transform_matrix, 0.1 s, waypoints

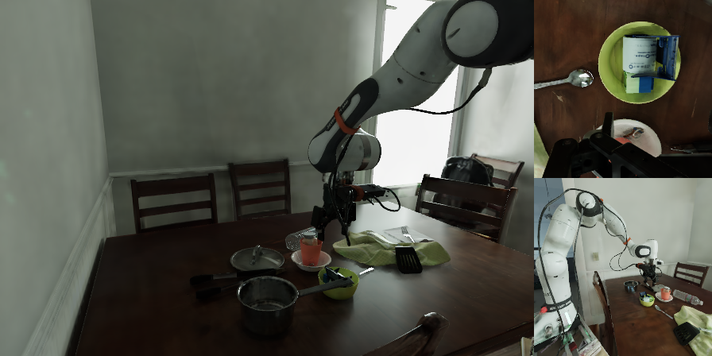R 553 -242 161, 1 2 -100, 37 93 2, 89. Camera 175 574 538, 59 -77 -22, -79 -61 1
matrix: -0.929 0.370 0.009 0.553 0.370 0.929 0.022 -0.242 0.000 0.024 -1.000 0.161; gripper: 0.089

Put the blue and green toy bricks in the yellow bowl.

matrix: -0.924 0.383 -0.002 0.554 0.383 0.924 -0.006 -0.247 0.000 -0.006 -1.000 0.160; gripper: 0.088
